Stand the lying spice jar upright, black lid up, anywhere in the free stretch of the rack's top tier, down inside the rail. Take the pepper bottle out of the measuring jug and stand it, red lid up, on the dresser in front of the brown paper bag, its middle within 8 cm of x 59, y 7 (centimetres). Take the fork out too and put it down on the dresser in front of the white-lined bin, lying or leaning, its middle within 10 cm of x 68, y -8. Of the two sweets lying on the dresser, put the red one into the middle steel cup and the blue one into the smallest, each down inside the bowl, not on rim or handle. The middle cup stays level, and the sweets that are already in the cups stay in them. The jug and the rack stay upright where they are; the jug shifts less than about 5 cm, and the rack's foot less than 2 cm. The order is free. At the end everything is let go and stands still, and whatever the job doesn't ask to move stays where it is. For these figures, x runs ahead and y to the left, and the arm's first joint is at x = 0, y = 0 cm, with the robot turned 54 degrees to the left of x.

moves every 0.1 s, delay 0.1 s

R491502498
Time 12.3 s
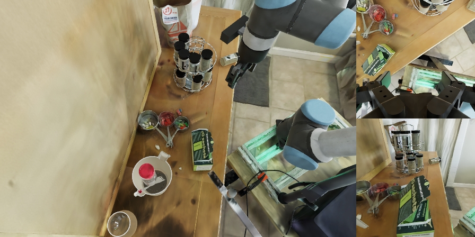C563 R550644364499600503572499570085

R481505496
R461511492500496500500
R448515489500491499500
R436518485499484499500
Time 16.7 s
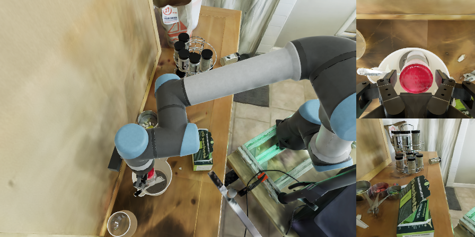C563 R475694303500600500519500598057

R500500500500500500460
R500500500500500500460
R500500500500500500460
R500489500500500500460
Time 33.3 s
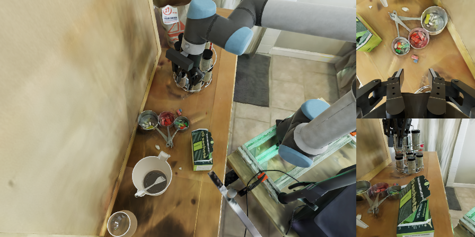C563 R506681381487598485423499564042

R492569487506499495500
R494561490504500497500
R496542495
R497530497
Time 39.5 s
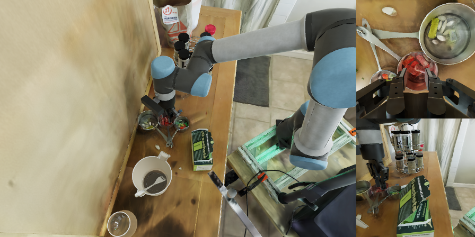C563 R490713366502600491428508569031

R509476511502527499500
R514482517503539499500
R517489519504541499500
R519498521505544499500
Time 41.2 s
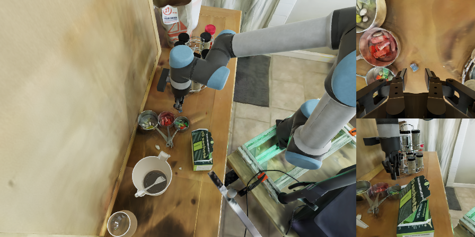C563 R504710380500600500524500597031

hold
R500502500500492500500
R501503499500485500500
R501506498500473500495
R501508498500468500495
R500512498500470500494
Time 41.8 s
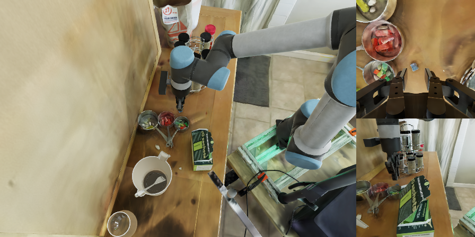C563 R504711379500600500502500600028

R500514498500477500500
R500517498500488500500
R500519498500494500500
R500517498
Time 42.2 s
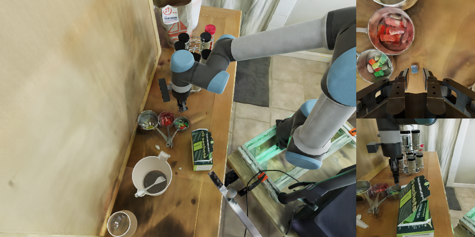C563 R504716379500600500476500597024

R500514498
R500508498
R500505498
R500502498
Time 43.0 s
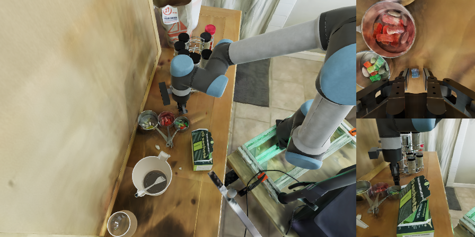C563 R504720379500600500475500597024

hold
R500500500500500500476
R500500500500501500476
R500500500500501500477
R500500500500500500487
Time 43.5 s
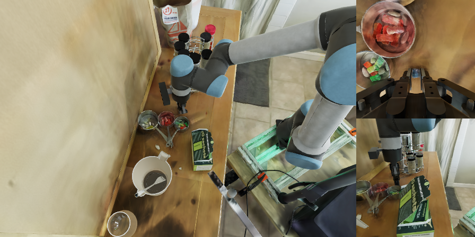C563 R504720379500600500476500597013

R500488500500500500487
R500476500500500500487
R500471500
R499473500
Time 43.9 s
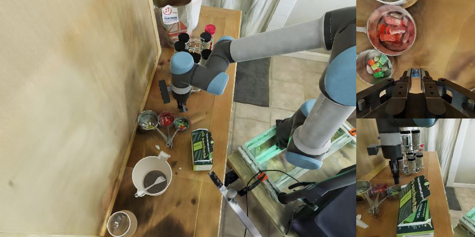C563 R504715379500600500476501597013

R499484500
R499491500
R499497500
R499497500
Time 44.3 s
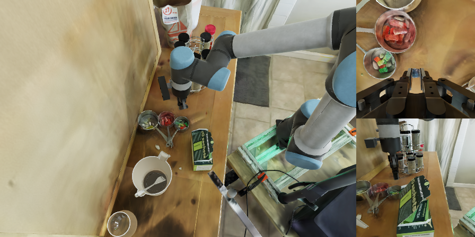C563 R504710379500600500476501597013

R499497501
R500498501
hold
hold
hold
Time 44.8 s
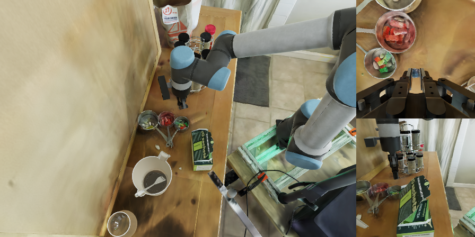C563 R504710379500600500476500597013

hold
R501495492
R501491484
R502488470
R503488462
R504498462
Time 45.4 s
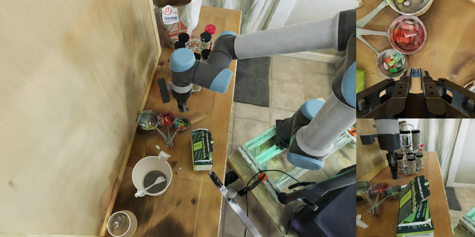C563 R504707372500600500476500597013

R505509467
R504520481
R502524489
R501523497
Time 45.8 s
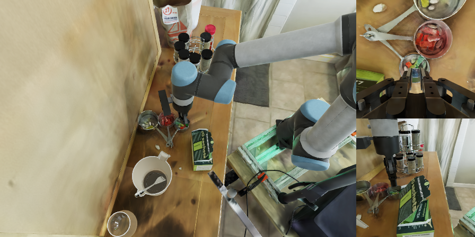C563 R505709362499600500476500597013

R501519498
R502511499500500499514
R502506499500500499508
R502503499500500499508
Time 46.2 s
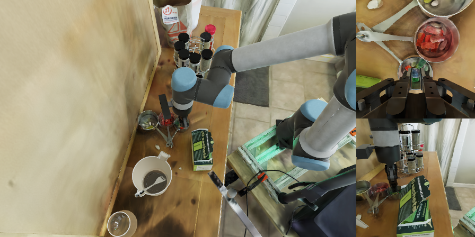C563 R505714361500600500476500597017

R501503499
R501503499
R501502500
hold
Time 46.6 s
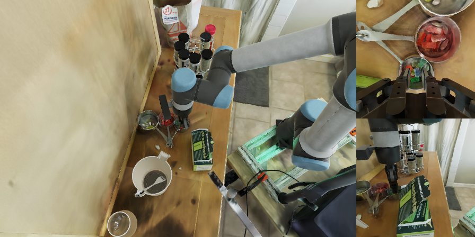C563 R505715361500600500476500597021

hold
R500490499
R500479499499499501500
R498460485496493504500
R496449471492488508500
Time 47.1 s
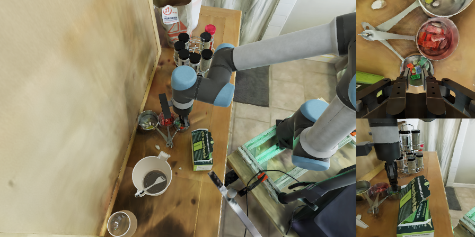C563 R506711360500600499475501597021

R493444453487481512500
R492448444484478514500
R489454436483474516505
R487457433483474517505
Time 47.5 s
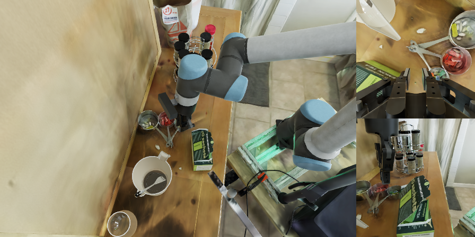C563 R503693343487597481452510587021

R482463430484476516510
R479467429485478514505
R472476430489484510505
R468482431493490507500
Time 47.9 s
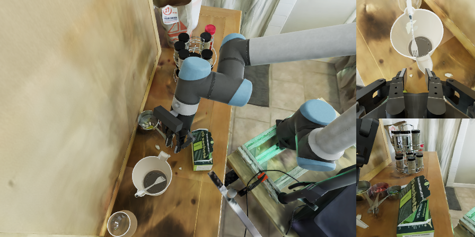C563 R496680318479588458427514566031

R463493442497496503500
R463499453
R470503471
R478502481
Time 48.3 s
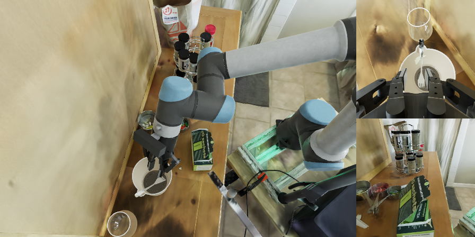C563 R482678299478585453422513561031

R489500493
R495499497
R499498500
R499498500
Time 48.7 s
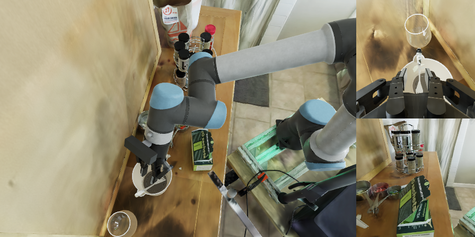C563 R478679296478585453422513561031

R499498500
R499498500
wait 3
R501509500500499500495
R501520500500499500495
R502533501500498500488
R502540502500497500493
R502539501500497499490
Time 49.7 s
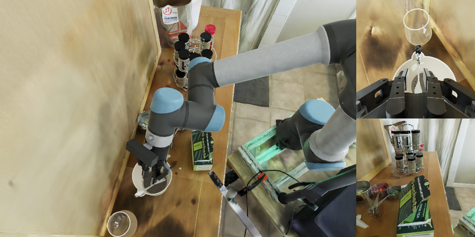C563 R478686296478585453421513560022

R501535499
R500528497
R500526495
R500522495
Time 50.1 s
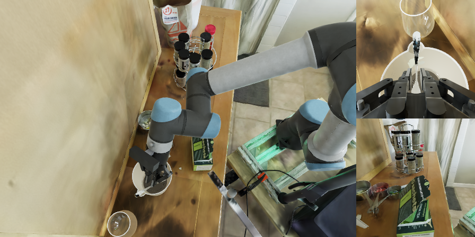C563 R478697295479585452420513558016

R500520495
R501513498
R501507499
R502503500500500500484
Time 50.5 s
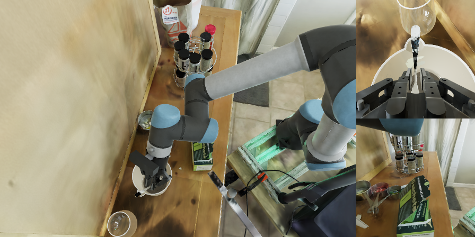C563 R478703294479585452420513558016

R501502500500500500484
R501502500500500500485
R501502500500500499495
R501502500500500500495
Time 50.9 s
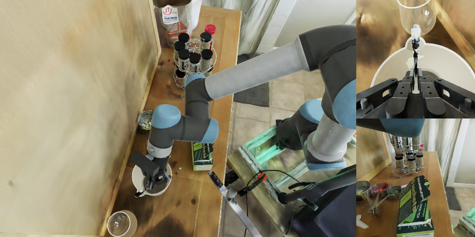C563 R478703294479585452420513558005

R501502500500500500495
R501490500
R501479500
R500457500
R500444500
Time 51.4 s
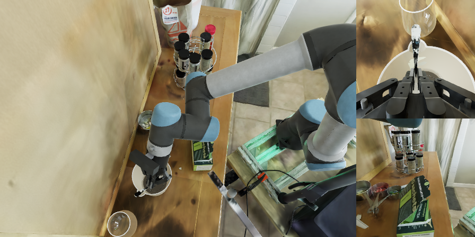C563 R478698294480585452420514558005

R499431500
R500430500
R507432506
R516436511
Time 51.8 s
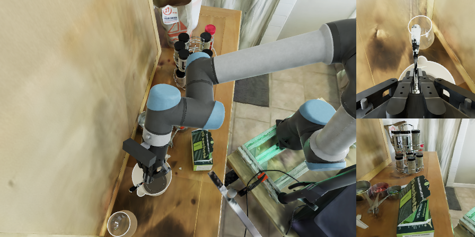C563 R479676294480585452420514558005

R526439525
R531440535
R533445548503496501495
R531449553505493500495
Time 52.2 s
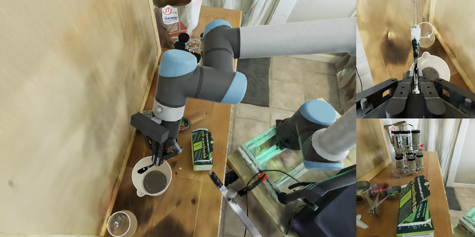C563 R488655303480586452419514558005

R529456561508489500495
R528460565509487500495
R526469569510485501495
R525474571511484500495
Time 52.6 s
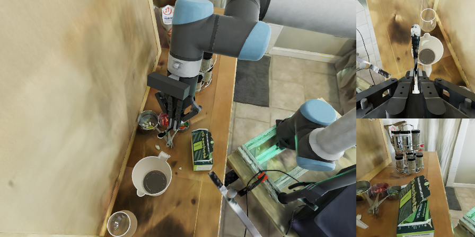C563 R500640325488590459412510547005

R524482574512483500495
R524485576513482500495
R524493576513481500495
R524496576513481500495
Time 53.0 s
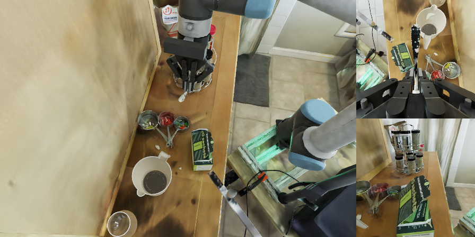C563 R510634351497596471404505527005

R523502576514480499495
R522504577514480499495
R522510577515480499495
R522513576514480500495
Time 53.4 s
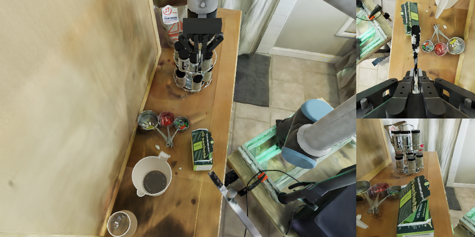C563 R519635379504599488400505503005

R522517575514480500495
R521519574514480499495
R521522574514481499495
R520524573513482499495
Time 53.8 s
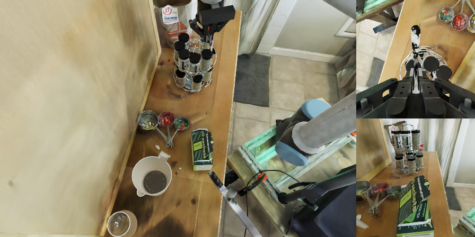C563 R528642406506600507403508478005

R520527572512483500495
R520529571511484499495
R521531570510485499495
R520532569509487499495
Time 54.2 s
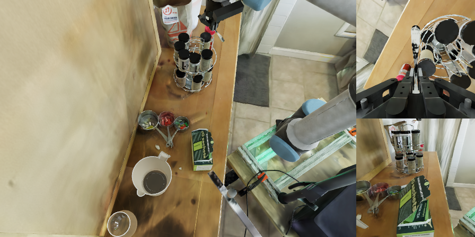C563 R535652433505597523410514459005

R520535568507490500495
R519537568506492500495
R519540567503496500495
R519542565
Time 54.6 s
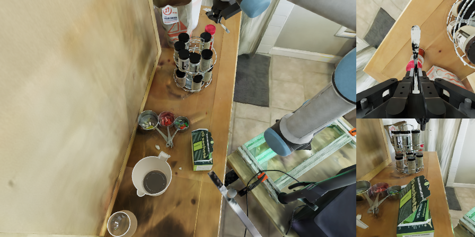C563 R543665457502595533416519450005

R519544564
R518545563
R518547562
R517547561
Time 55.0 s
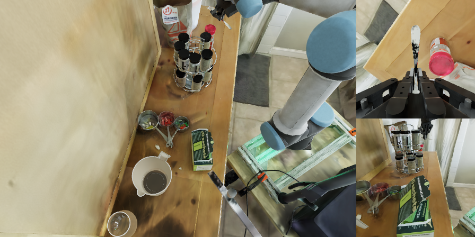C563 R551681480502594533416519449005

R517549560
R516550559
R515549552
R513548546
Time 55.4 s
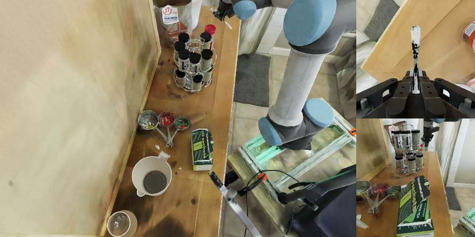C563 R557700501502595533416519449005

R508540529
R505534517
R502523506
R502519503
